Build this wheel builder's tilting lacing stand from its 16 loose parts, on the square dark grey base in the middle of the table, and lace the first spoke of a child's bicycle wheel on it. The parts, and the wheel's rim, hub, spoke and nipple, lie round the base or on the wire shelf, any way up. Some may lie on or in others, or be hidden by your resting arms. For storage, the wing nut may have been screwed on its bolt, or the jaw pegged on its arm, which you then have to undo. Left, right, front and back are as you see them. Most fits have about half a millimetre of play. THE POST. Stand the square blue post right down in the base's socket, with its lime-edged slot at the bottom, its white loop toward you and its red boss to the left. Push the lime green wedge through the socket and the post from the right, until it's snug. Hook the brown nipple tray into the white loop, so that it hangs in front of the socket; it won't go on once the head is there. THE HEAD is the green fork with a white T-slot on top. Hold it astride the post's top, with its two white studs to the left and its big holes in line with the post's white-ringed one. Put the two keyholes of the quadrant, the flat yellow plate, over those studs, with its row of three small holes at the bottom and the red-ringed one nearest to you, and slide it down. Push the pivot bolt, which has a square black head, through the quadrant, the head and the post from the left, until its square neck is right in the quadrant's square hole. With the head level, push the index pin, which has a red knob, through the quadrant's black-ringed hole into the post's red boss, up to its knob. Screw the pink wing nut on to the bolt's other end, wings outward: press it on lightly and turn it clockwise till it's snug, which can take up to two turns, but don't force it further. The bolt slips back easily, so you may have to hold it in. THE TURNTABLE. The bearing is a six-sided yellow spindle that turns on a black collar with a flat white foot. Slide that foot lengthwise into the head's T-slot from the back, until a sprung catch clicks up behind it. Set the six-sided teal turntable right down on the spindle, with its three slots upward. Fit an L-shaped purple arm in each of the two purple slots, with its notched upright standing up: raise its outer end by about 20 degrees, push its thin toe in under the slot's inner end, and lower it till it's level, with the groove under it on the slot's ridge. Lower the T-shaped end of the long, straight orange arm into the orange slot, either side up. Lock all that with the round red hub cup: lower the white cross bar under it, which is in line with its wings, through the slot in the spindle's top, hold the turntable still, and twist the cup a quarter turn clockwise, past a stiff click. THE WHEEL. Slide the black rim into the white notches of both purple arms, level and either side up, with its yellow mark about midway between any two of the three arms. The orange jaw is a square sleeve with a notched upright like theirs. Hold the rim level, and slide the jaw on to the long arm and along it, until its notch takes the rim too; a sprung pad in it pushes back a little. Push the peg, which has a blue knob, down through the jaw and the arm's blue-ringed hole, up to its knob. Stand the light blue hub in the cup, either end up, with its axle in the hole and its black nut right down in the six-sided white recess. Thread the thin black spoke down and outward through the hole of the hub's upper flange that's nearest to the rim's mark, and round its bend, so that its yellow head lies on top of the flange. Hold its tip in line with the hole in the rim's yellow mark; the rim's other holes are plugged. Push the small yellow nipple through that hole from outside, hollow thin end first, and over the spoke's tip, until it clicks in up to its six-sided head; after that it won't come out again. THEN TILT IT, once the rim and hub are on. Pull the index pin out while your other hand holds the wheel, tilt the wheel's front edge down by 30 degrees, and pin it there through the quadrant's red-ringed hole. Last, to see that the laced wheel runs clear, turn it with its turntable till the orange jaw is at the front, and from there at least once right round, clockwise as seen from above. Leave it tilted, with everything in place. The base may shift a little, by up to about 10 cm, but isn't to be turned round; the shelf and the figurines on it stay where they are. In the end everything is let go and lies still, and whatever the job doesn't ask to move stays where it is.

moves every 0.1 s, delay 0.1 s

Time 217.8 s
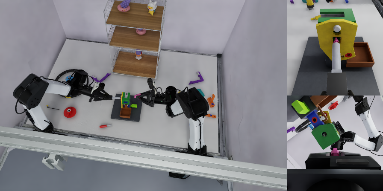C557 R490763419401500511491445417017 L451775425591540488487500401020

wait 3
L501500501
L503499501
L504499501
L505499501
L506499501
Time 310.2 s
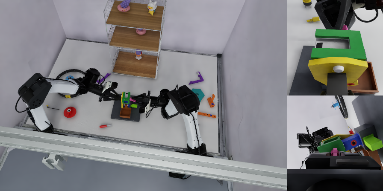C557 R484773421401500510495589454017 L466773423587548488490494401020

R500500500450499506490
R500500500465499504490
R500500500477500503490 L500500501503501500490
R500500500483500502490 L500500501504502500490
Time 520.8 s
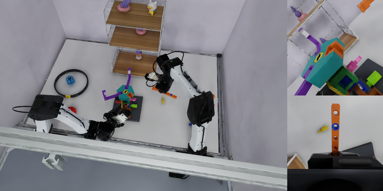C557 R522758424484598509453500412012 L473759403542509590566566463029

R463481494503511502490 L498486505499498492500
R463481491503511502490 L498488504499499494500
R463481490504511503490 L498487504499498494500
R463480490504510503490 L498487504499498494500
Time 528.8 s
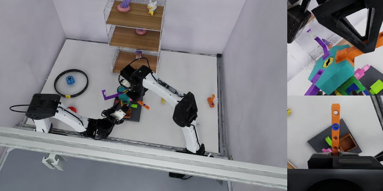C557 R489756410489599511436501423012 L473755405542507591572559463029

hold
hold
hold
hold
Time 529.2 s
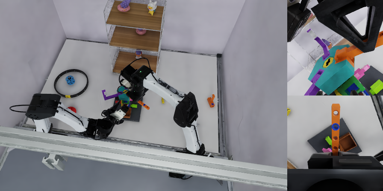C557 R490756410488598512436501423012 L473755405542507591572559463029

hold
R499503499
R499506499
R500509499
R500510498499500499490
R500506499
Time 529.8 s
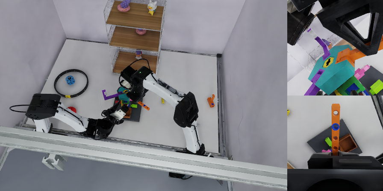C557 R490758410488599512436501423012 L473755405542507591572559463029

R499503499
R499503499
R499503499
R499503499
R499503499
R499503499
R500503499
R500503499
R500503500
R500503500
R500503500
R500503500
R500503500
R500503500
R500503500
R500503500
R500503500
R500502500
R500502500
R500502500
R500502500
R500502500
R500502500
R500502500
R500502500
R500501500 L493506494493503496500
R501500499 L486511488486506493500
R498499501500500501521 L477516483479507490518
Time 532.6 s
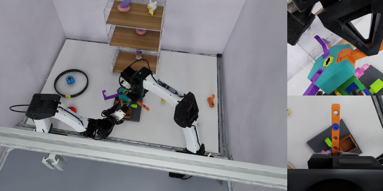C557 R490758409488599512436501424012 L471758404542510590571558461029

R496498503501500502522 L472513480475506486518
R498498502506500507519 L468516477473505485511
R500492501512500514500 L463525478472503488500
R501486501513500515500 L471523484478501493500
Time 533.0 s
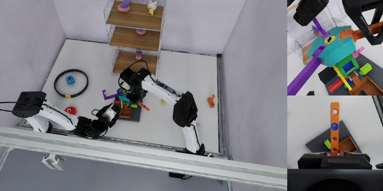C557 R491765408491599510436501423032 L462760400548523584575538446046

R496471505518500521500 L469523487479499494500
R489463511521500525500 L466523488479497494500
R491471509519500522500 L467520488481497495500
R491471509518500522500 L463519489481495494500
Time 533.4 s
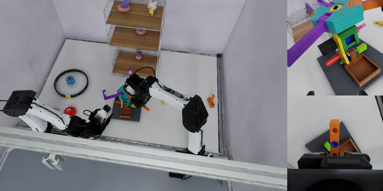C557 R493764406480596519435501424032 L454766397548535580577526442046

R489470511519500523500 L461519490481493495500
R491471510519500523500 L459522491482493496500
R492468508521500524500 L456522495481489497500
R491464509522500526500 L454522498481486498500
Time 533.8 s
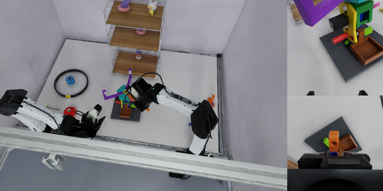C557 R493765406468590528435501424032 L443771395546546576582512444046

R491465510520500524500 L460519499483487499500
R493464509521500525500 L463517504484485500500
R494465507522500526500 L467514509484482501500
R498467504523500527500 L469511513484479501500
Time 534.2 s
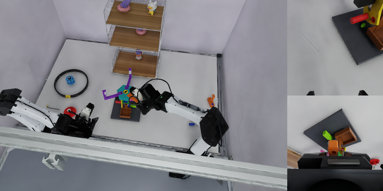C557 R494764405454580539436500423032 L433776395538557573588502453046

R499463504524500529500 L470507515485476500500
R499463505524501528500 L473502512485476499500
R502467503523501527500 L475499510486475498500
R502472505517501520500 L473499509487475498500
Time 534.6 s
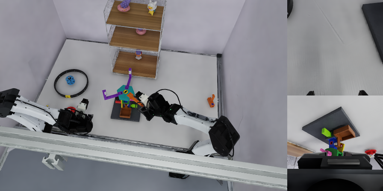C557 R498765401441564549436500423032 L423779401518569570597497477046

R500475506511501513500 L472498508487475499500
R496471510509501510468 L471498506488475500500
R497473509507501509468 L471496504488474500500
R497474509507501508484 L470495501489474500500
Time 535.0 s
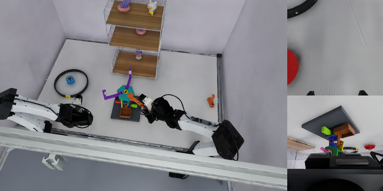C557 R498765400438559551436500423011 L416780404503576564600494502046

R497474508507501508490 L469495500489473501500
R497474508507501508490 L469494499490474501500
R497474508507501508490 L470493498490474501500
R497475508507501508490 L472493498491475501500
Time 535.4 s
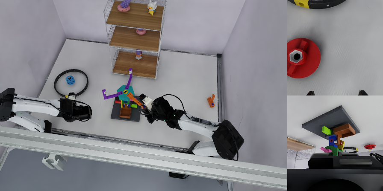C557 R499765400438559551436499423011 L409779405490582557597494525046

R496475508507501508490 L474492497492476501500
R496477507507501507490 L481493497494482501500
R495478507506501507490 L484496497496487502500
R495482506505501506490 L486499499497490502500
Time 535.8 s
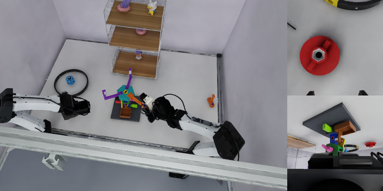C557 R499763401436556553436499423011 L402779405480586548589496545046

R496489504503501503490 L487500500498492502500
R500505500 L487501501498493503500
R502516498495500495490 L487502500498494503500
R502517497495500494490 L486504500497493503500
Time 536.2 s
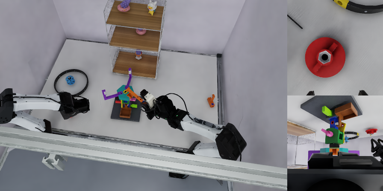C557 R497755403432546557436500423011 L400779406477586545585496552046

R503515497495500495490 L487504499498494503500
R503511497496500496490 L489504498498496503500
R503507497497500497490 L493502497499498503500
R502504498 L494501498499498502500
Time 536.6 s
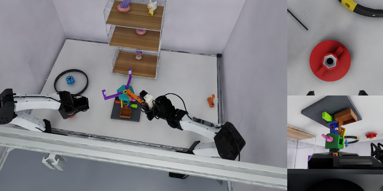C557 R497758403433550556436499423011 L398780407475587543583497555046

R501503499 L495501498
L495500498
L495500498
L495500498
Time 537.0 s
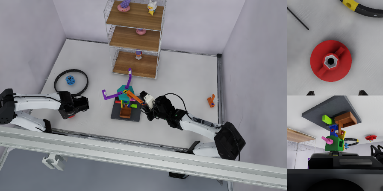C557 R498759402434552555436499423011 L398780407474587542583497556046

L495500498
L496500498
L497500499
L498500499
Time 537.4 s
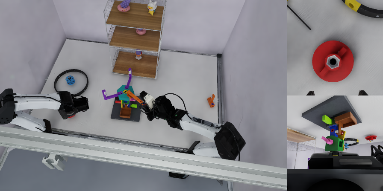C557 R498759402434552555436499423011 L397780406473587542582498557046

hold
hold
hold
hold
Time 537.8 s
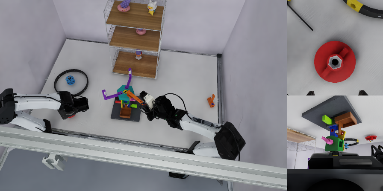C557 R498759402434552555436499423011 L397780406472587541582499557046

L501502503500508500500
L502505506500515501500
L501507507500520500500
L504505510501521499500
L506504511502521498500
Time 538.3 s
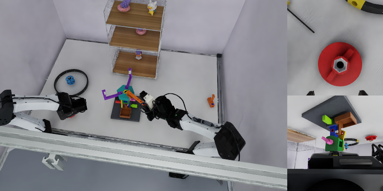C557 R498759402434552555436499423011 L394783406475587542588503547046

L507504512503521498500
L507507514503519497500
L507508515504517496500
L507510516504511496500
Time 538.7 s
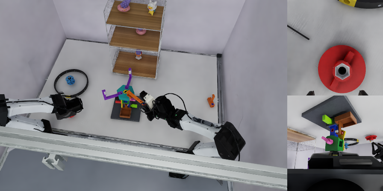C557 R498759402434552555436499423011 L392786407480587545594504535046

L509510515503508496500
L511506513503505496500
L511505512503504496500
L510505511503503496500
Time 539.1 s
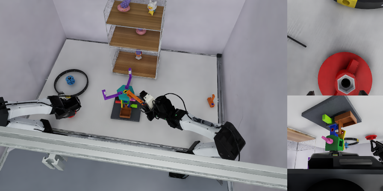C557 R497759402434551555436499423011 L391789410482587546595503531046

L508505510503503497500
L507505510502502497500
L508505510502503497500
L507505510502502497500
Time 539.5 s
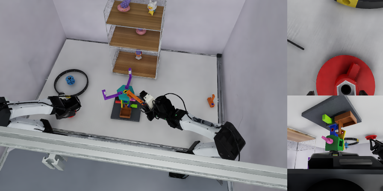C557 R497759402434551555436499423011 L390792411482587545595504531046

L508503509503503497500
L509501508503503497500
L510499508503503496500
L510498507503502497500
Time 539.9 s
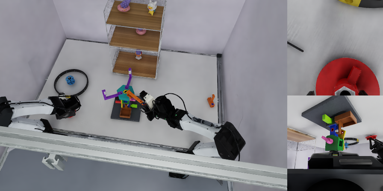C557 R497759402434551555436499423011 L389793411481587545595504531046

L509498507503502497500
L509498507503502497500
L509497506503502497500
L506497505502502498500
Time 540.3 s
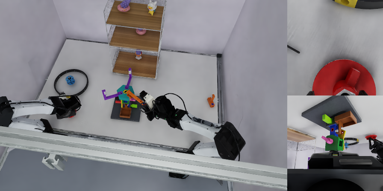C557 R497759402434551555436499423011 L390793412483587546595503530046

L504498503
L502498502
L501498501
hold
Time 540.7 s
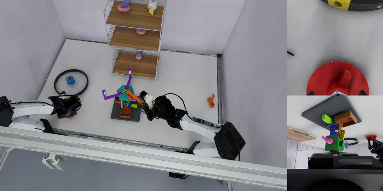C557 R497759402434551555436499423011 L392793413485587547596501529046

hold
L497500498499499501460
L493500495498500503460
L494485495497500504469
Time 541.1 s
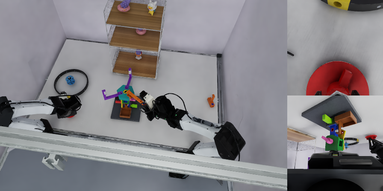C557 R497759402434551555436499423011 L392793413485587547596501529029

L496470496497501505474
L499464498498502504474
L508461502499504502474
L512465502499506502490
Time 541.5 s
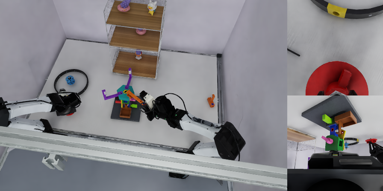C557 R497759402434551555436499423011 L393785413485587547596501528026

L517464505499507502490
L516472504499506501490
L518473504499507501490
L520473503499508501490
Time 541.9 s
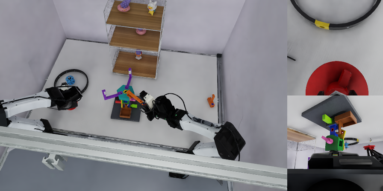C557 R497759402434551555436499423011 L398775416488586550597500524026

L527467504500509501490
L521474503500507500490
L521475502500507501490
L519474502499508502490
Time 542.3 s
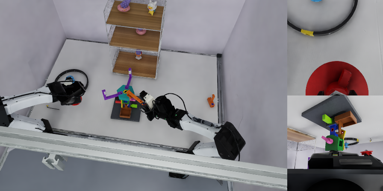C557 R497759402434551555436499423011 L405766419493585552599498517026

L526467503500509501490
L530462503500510500490
L529463501500511500490
L528464500500511501490
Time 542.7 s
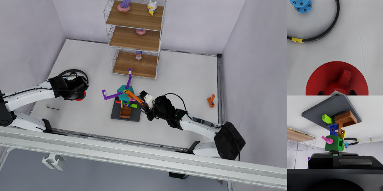C557 R497759402434551555436499423011 L414756421498584553599496509026

L527465498500511501490
L527465497500511501490
L527465496500511501490
L527465495500511501490
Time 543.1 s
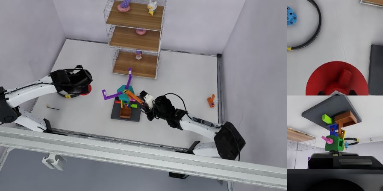C557 R497759402434551555436499423011 L424743422506583555600494498026

L527465494500511501490
L527465493501511501490
L530470494500511501490
L535475494499510501490
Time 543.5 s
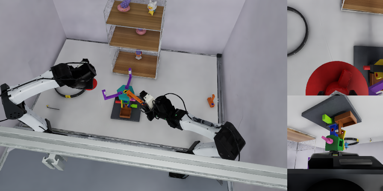C557 R497759402434551555436499423011 L433733422512582556599493489026

L537481495498509502490
L541492496497507503490
L542501497496506504490
L543507498495505504490
